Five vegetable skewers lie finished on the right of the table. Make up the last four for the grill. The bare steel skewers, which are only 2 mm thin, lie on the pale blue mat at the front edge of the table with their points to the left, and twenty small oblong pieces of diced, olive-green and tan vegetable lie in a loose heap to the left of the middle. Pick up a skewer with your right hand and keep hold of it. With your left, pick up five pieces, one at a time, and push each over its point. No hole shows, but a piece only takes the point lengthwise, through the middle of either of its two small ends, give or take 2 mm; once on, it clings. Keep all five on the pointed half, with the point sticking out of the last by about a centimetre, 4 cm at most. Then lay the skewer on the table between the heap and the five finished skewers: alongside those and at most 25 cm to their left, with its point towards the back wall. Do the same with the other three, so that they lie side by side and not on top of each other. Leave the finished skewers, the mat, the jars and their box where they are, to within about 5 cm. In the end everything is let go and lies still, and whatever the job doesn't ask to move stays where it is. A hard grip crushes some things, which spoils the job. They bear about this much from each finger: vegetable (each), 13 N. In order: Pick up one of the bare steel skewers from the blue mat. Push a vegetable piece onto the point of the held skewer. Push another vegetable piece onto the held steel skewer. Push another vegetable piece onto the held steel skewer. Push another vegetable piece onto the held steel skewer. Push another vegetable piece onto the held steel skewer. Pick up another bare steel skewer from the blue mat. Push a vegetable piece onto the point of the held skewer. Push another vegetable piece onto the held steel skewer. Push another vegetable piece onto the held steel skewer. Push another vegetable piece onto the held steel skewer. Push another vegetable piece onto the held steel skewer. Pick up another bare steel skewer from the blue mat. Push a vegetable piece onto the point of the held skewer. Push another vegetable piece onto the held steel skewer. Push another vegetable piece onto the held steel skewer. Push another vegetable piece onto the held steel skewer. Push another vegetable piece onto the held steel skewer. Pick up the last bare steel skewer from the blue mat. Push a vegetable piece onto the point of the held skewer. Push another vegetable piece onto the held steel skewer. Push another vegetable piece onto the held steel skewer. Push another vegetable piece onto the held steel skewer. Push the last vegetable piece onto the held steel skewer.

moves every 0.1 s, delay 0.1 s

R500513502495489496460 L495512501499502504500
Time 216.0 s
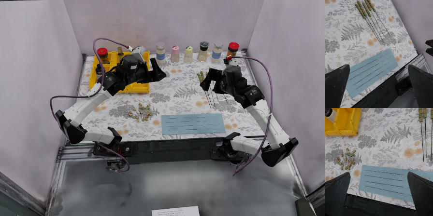C552 R551712451465543583591538519090 L490701455562533571574446461091

R501527504489477492460 L489524503498505508500
R501549507482459483460 L480544505496509515500
R495566505476442476469 L472557505496512520500
R488576498475428470474 L470566502495515524500
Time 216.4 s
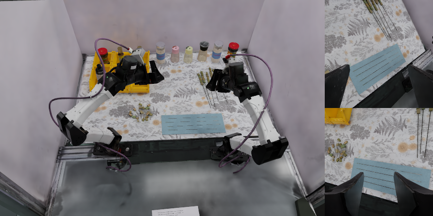C552 R555722456460558571591532526042 L486710457560541569578451461091

R488574494478421468486 L470570499495518526500
R493573490486421465500 L471571499494519527500
R499570489492422462500 L470573500494519528500
R503569491499426461500 L469575502494517528500
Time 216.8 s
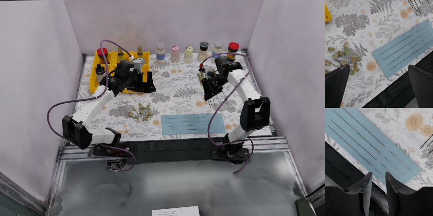C552 R551749458454587515565522573022 L476731459554560559584467456091

R511570497504432458500 L468576502494516529500
R517561501507448465500 L469568503496514526500
R519553504509461472500 L471560505497512524500
R516538509508476483500 L474547508500508520500
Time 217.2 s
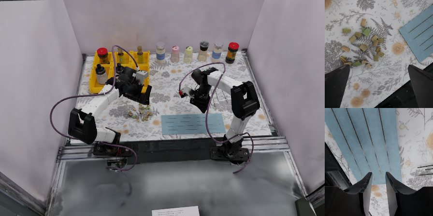C552 R550771454485599493512509599022 L467754458543579544583485446091

R512529511507486490500 L479535511502506516500
R506517509505492494500 L486518512504504510500
R504509505503495496500 L491507511504502506500
R504503502501497497500 L494500510504500503500
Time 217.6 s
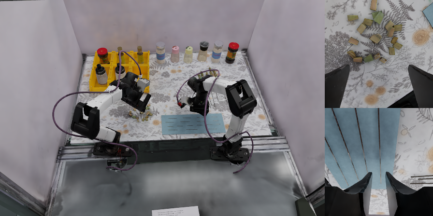C552 R552780456495600497499503600022 L462766458533586539581495441091

R504501499500497498500 L496499508503500502500
R505501497499498497500 L496499507
R505501496499498497500 L497499506
R505501495498498497500 L498499505
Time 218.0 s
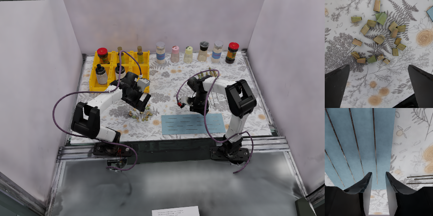C552 R552780457495600499498501600022 L461766459532586540580498440091

R504501496 L499498504
R503500497 L500498502
R502500497 L500498501
R502500497
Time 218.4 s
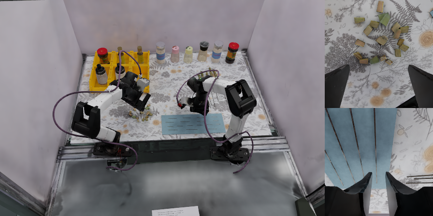C552 R553780457497600499496500600022 L461766460531586541580499441091

R501500498
hold
hold
hold
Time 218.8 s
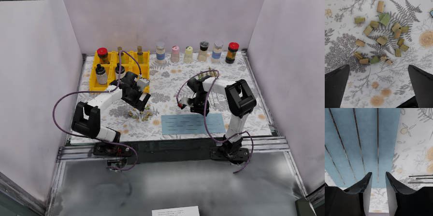C552 R554781456498600498496502600022 L461766460531586541580499441091

hold
hold
R497505500501501501500 L500503499499511501460
R494511499502501500500 L499507498496522503460
R495516499 L497514495494539507460
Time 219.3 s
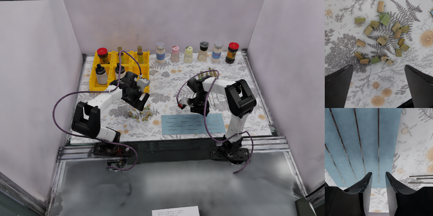C552 R553781456498600498495502600022 L460766461531586540579500438067

R496518500 L498519491491553510475
R497517504502503501500 L498521485492564512480
R497515505503503501500 L498522481492570513490
R497510506503503502500 L496521479494568513500
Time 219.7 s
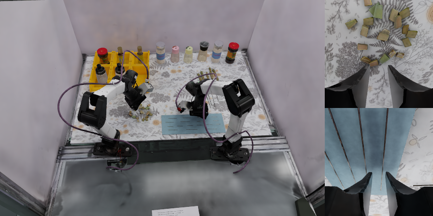C552 R553786455499600497494503600022 L458772461534592519546502411029

R498506504503503501500 L495519479496565513500
R498503505503503501500 L497519481497551509500
R498502503502502501500 L499519483498538506500
R499502503502503501500 L498515486497523504500
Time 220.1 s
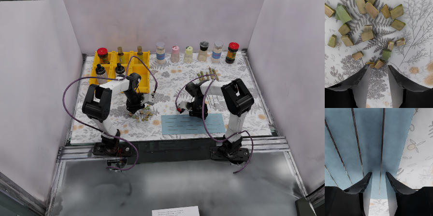C552 R552787455499600498494502600022 L457778459528596501497502400029

R499502502501503501500 L497512485496514503500
R499502502 L497510485495508503500
R500501500 L498509484495505502500
L498509484495504502500
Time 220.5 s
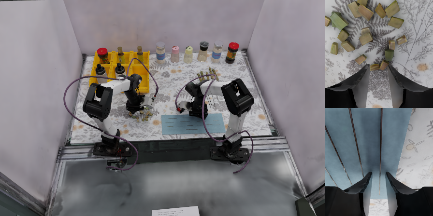C552 R552787456499600498495502600022 L457779460527596499480504402029

L498509483494503502500
L498507485495502502500
L498504490496501501500
L498502493497500501500
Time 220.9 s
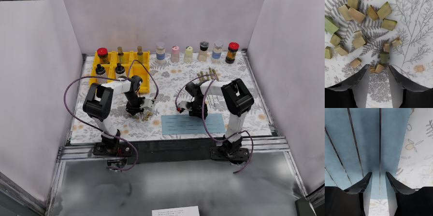C552 R552787456499600499496501600022 L457781457525597496477502403029

L499501495
L499500497
L500500498
hold
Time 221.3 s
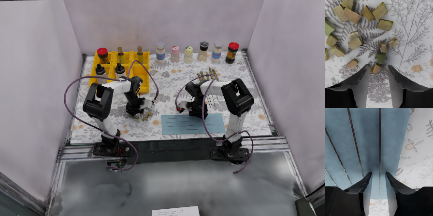C552 R552787456499600499496501600022 L457781456525597495477501403029

hold
hold
hold
R500501500500499500478
R500501500500499500478
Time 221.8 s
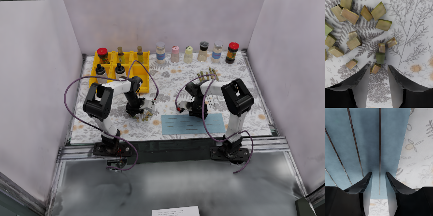C552 R552787456499600499496501600018 L457781456524597494477500403029

R500501498499499500486
R501501495
R501501495
R501501495
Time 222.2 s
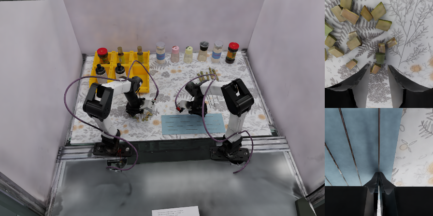C552 R552787457498600502496498600001 L457781456524597494476500403029

R500488494499501500499 L501505501
R500476493501502500499 L502510502502499499500
R498473485514514499499 L502515501
R495472482529526498499 L502516502
R492475479543536494499 L502512503502499499500
R492480484551544490499 L501509503501499499500
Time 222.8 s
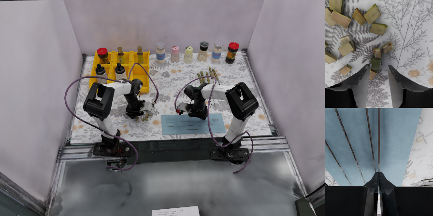C552 R552784449502600509504491600001 L456785454524597493477498403029

R493483491556551486499 L501505502
R495484493558554483499 L501503502
R499483492558555478499 L501502502
R499478491558554473499 L501501502
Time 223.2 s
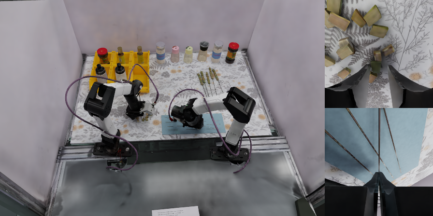C552 R548784439528587541528452583001 L456787454524597493477498403029

R499475491553546473499 L501501502
R501474490547539473499 L501501502
R503474494538527480499 L501500502
R505473499528516487499
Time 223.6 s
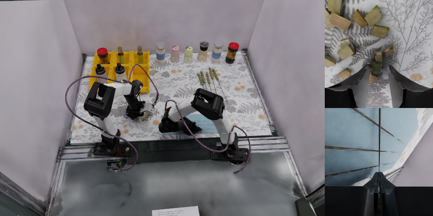C552 R547785436561563547540424551001 L457787455524597493477499403029

R506471505518506494499
R501473509512501498499
R497479511509499499499
R495482511508498500499
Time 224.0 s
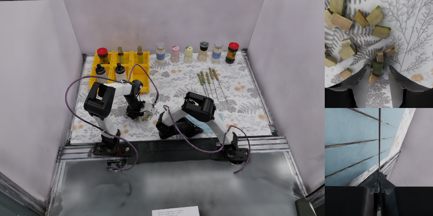C552 R549782432575546547535411530001 L457787455524597494477500403029

R496485510506497500499
R498489507503497499499
R500492504
R500496502
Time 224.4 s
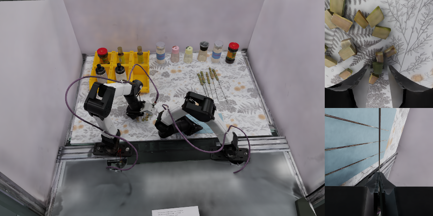C552 R548779435574543551534410526001 L457787455525597494477500403029

hold
hold
hold
R500502500
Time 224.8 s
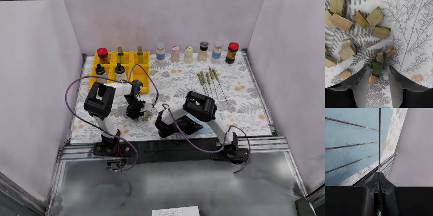C552 R548778435574542552534409525001 L457787455525597494477500403029

R499502500
R499502499
R499502499
R499502499
R499502499
R499502499
